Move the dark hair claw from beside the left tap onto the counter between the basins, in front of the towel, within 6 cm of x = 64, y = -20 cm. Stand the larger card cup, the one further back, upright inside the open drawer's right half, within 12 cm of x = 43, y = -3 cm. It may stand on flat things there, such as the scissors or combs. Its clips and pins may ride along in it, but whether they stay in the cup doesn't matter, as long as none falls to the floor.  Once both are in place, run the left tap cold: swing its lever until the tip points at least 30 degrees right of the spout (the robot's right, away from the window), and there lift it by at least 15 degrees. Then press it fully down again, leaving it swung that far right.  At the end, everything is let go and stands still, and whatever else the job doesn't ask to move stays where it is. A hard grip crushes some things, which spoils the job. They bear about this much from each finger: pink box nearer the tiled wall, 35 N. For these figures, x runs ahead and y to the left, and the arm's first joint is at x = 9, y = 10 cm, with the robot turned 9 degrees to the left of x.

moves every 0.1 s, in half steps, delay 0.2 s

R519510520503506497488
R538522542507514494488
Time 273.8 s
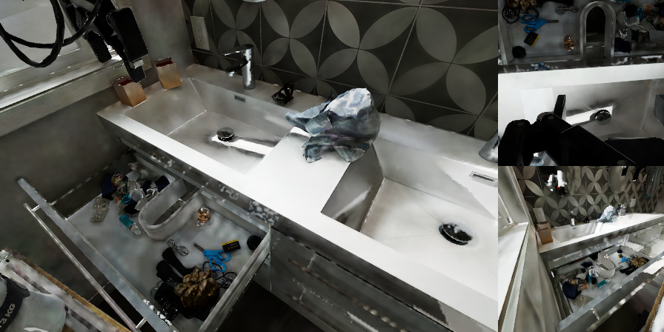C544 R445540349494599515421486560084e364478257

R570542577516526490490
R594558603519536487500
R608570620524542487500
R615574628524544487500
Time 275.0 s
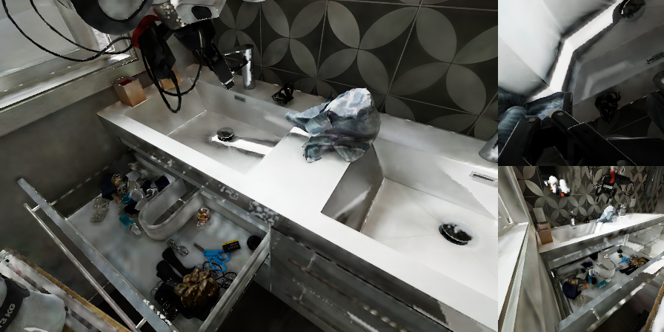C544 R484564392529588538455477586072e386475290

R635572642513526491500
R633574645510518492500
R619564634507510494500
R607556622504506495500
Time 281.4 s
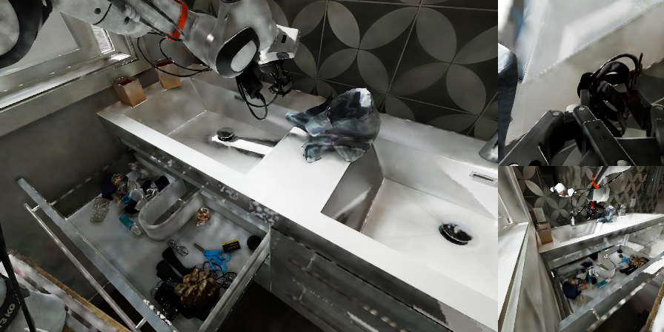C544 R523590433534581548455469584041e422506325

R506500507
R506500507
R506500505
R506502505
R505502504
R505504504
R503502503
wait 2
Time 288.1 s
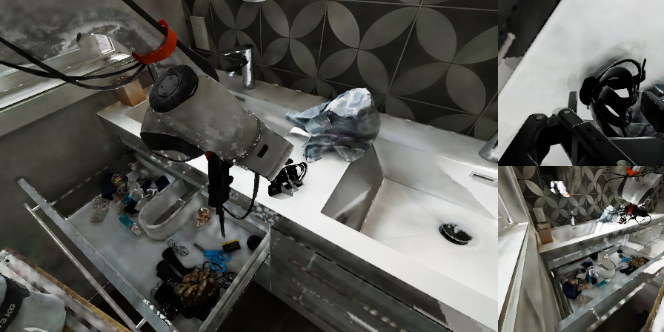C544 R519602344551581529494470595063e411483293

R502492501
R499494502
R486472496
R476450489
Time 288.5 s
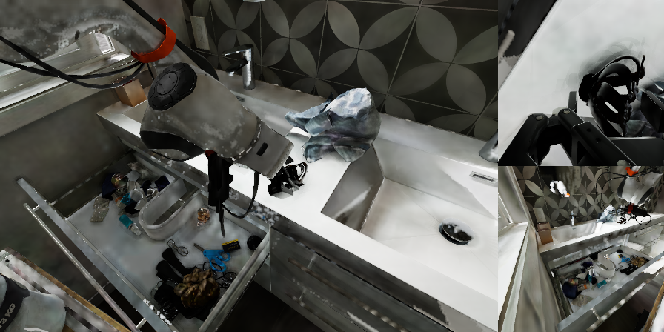C544 R519601344552580529495470595063e410482293

R456416482
R434392476
R404396507497494507471
R380410540493490510471
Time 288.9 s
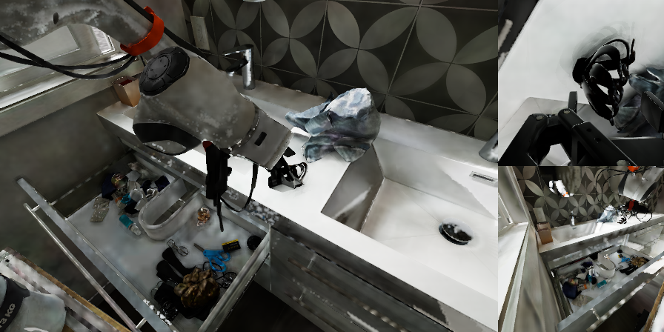C544 R519591344554579529495469595063e401479293

R366444579488488512473
R366472605486488511483
R373490618483488512492
R386500619483488512500
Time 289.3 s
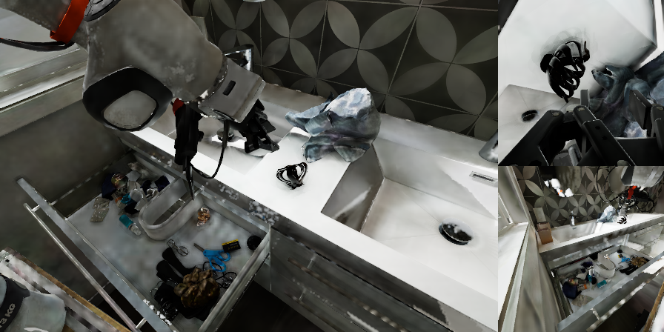C544 R505578353550581531491470595037e385475291

R395500617482488511500
R405496621482488510500
R411490626484488510500
R413488632484486510500
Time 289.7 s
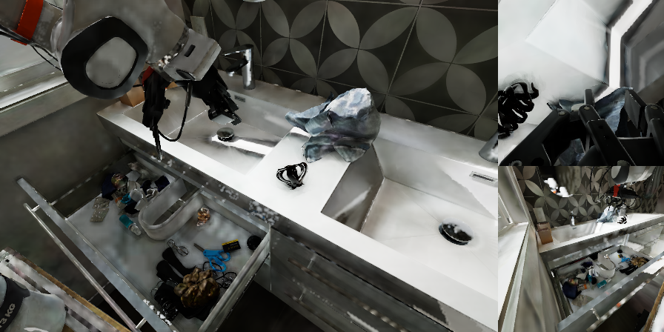C544 R486577374543585529485475596033e376475293

R416488635484486510500
R418490640484486510500
R417492647486486511500
R419494652487486514500
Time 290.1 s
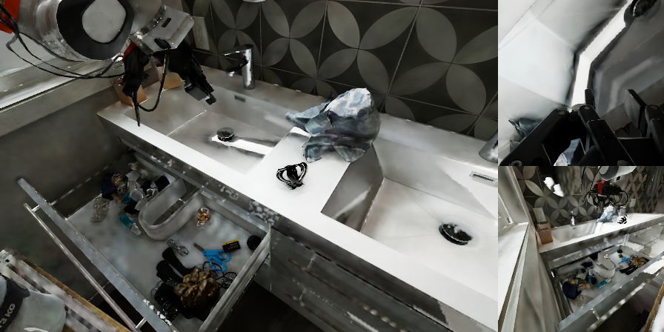C544 R468574396538589525478483596033e376475296

R416494657489486515500
R416494664490486517500
R415494666492486518500
R416494668491486520500
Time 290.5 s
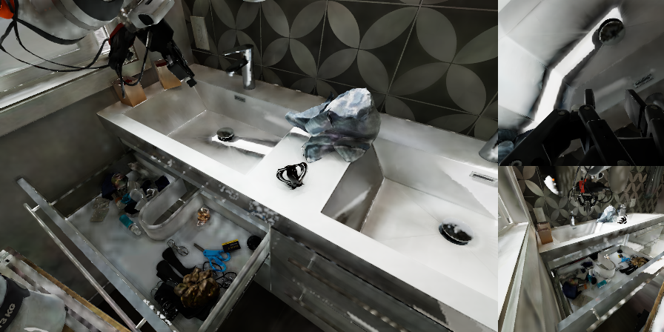C544 R455571413535591521473489595033e383476300

R416498668491486520500
R418500669490486517500
R420512668491490516500
R421522666491492514500
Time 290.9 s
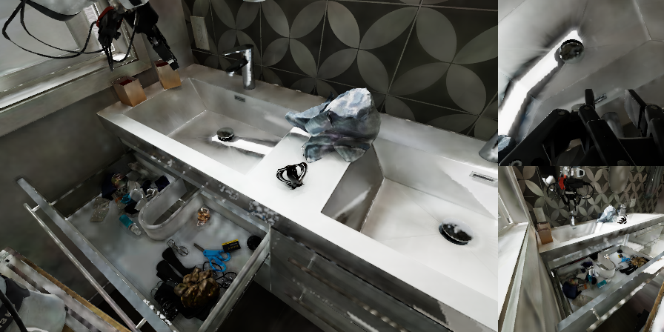C544 R439568435529594519466491594033e397482309

R422536664494496513500
R423544663495500511500
R437546645496502509500
R450546627497502507500
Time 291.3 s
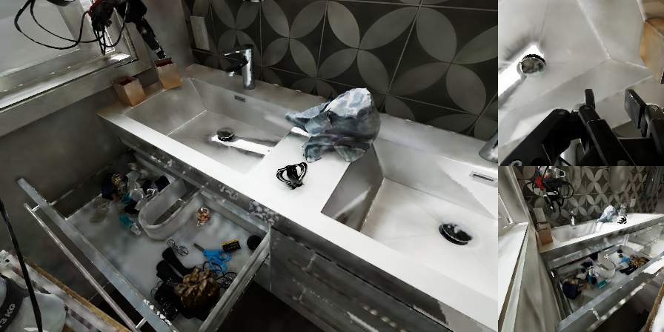C544 R421570460524595518461493592033e403496328

R480536586497504505500
R507526552497504505500
R523516526497504503500
R530510512
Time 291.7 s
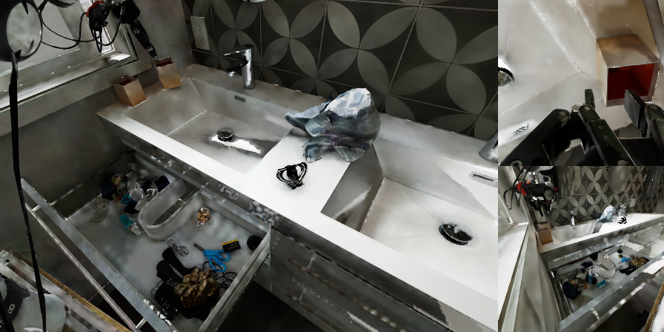C544 R411574474523596517460493591033e400507342

R528508506
R522510504
R516512503
R510510502
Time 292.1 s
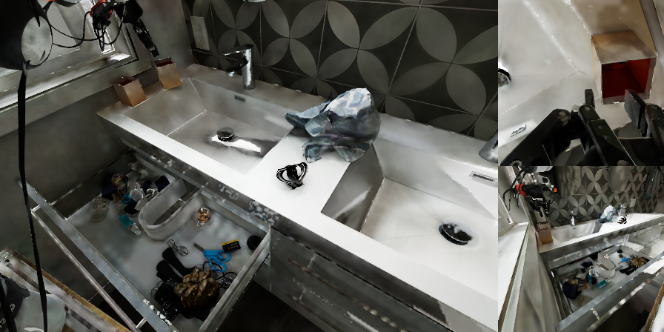C544 R413574476522596517462493592033e399511345

R504506502
hold
hold
R497496497
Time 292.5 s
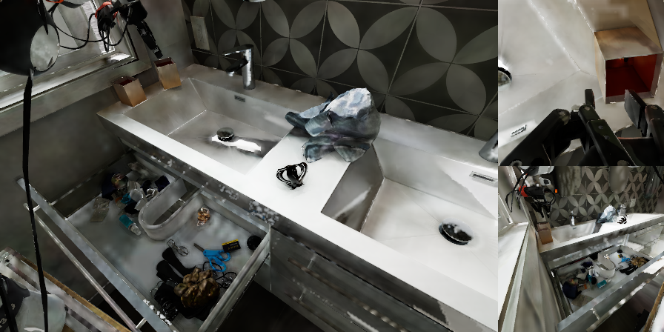C544 R415576476522596516462494592033e400513346

R499498497
R500498496
R500498496
R500498496
R500498496
R500498496
R500498496
R500498496
R500498496
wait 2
R500502496
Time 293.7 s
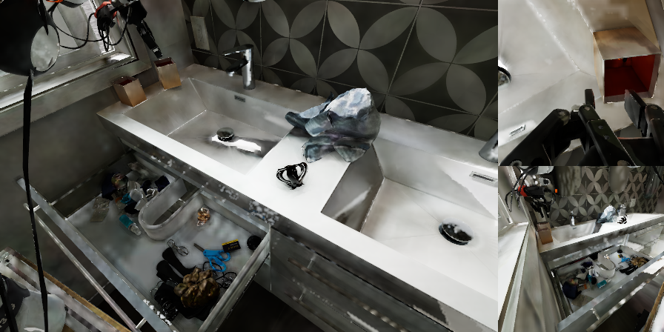C544 R415575477522596516462494592033e400513346

R500502496
hold
hold
hold
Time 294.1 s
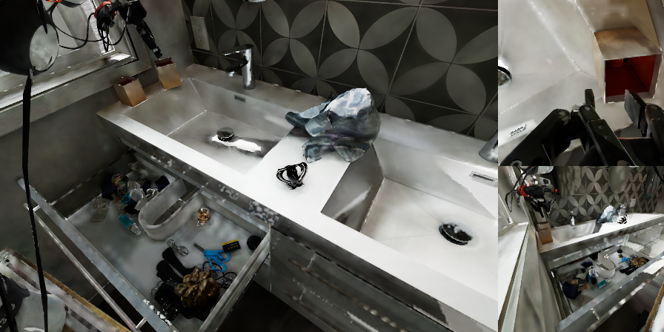C544 R415575476522596515462494592033e400513346

hold
hold
hold
R505522509496492498500
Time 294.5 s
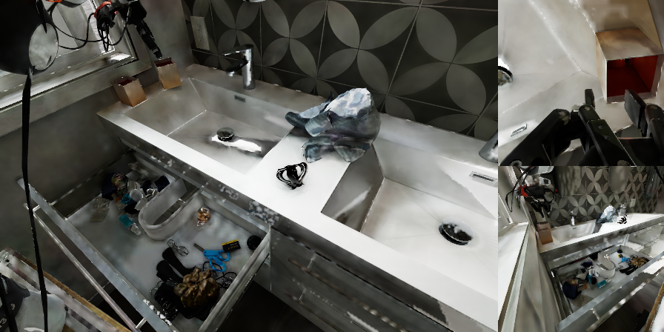C544 R415575476522596515462494592033e400513346

R509544515491484496500
R517574521489480495500
R523598526489482495500
R523594531495488497500
R521580536499492497500
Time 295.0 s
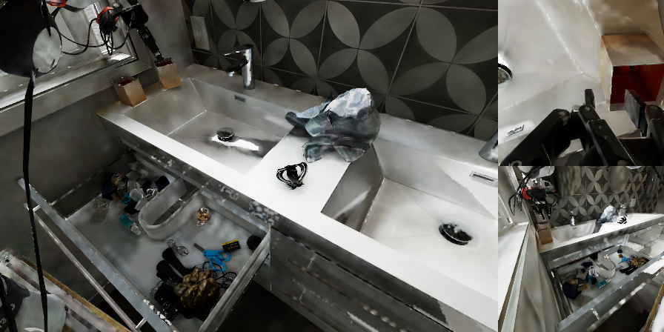C544 R416582475522597512455499589033e400515347

R515548535
R509524533
R504508528
R503502528
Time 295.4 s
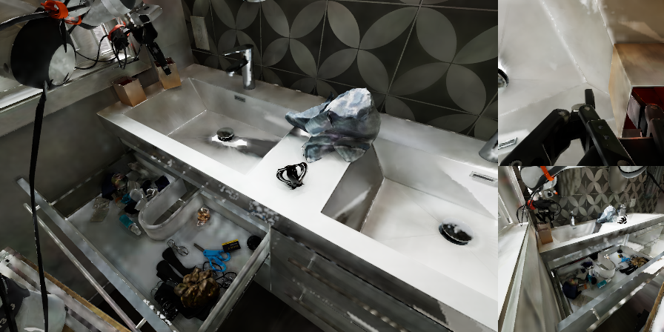C544 R418592476522597510453501588033e401520349

R504504526503498497467
R504504526503498497467
R504504524503498497469
R506502520503500499479
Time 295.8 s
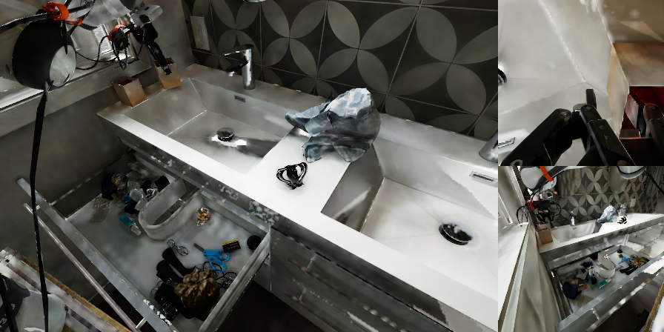C544 R418592477522597511452501588026e401521350

R508498512503500499488
R508498506
R507498499
R503496497
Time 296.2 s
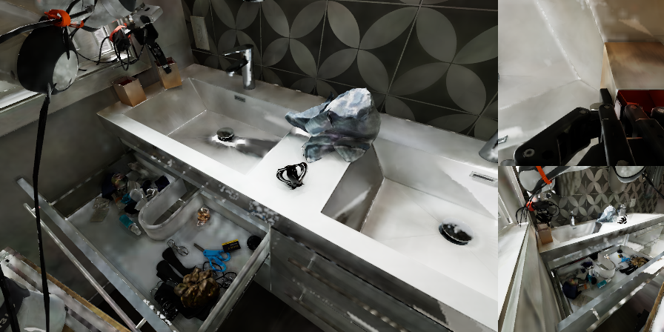C544 R418593480523597512452500588003e399523352

R499496497
R497498497
R497498497
R497498497
R500484496
R503472495
R507456494
R509442491
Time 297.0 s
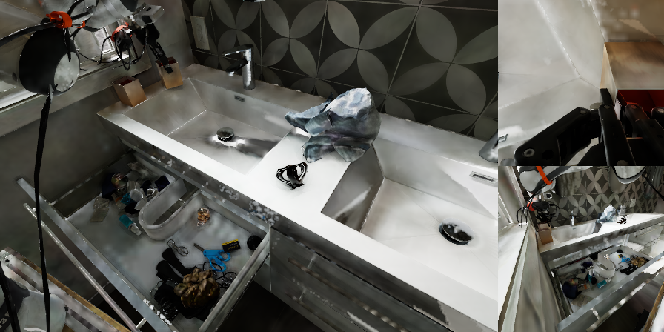C544 R419592480523596513452500588003e399523352

R505454489
R497468488
R492484488
R491494487496502505497
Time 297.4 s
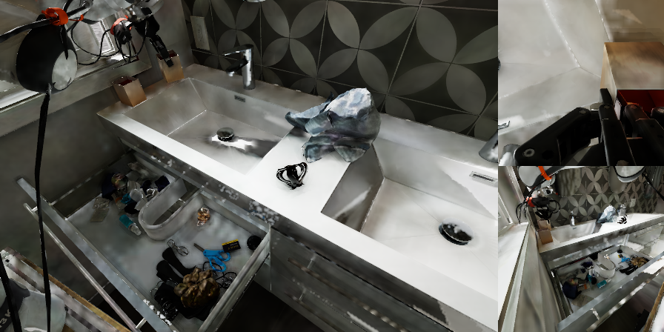C544 R421586481524596514452499587003e399523352

R491496487496502505497
R492496488496502505497
R492496490
R494496493
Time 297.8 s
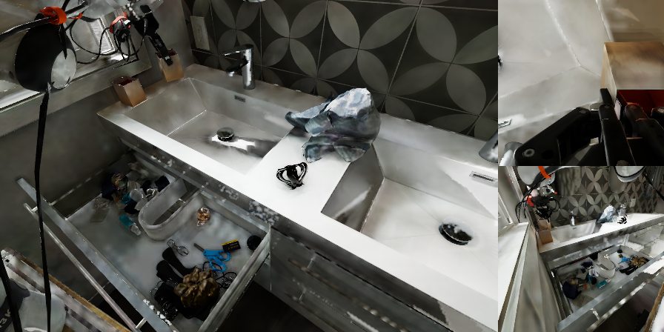C544 R421585480524596513452500588003e399522352

R495496496
R499498497
hold
hold
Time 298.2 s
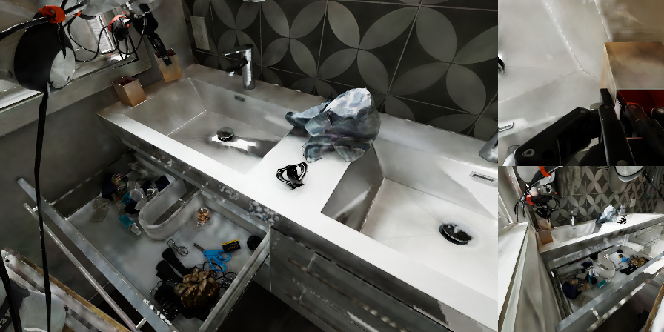C544 R420585479523597512452500588003e399522351

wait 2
R517498477
R533494453
R559486410
R578480378
R581480344500496500497
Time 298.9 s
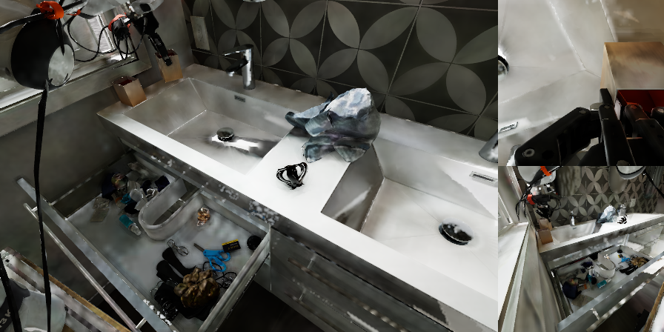C544 R423584476522597511453500588003e402517347

R572484320
R549492302498492499497
R527502292496490500497
R514508288496488500497
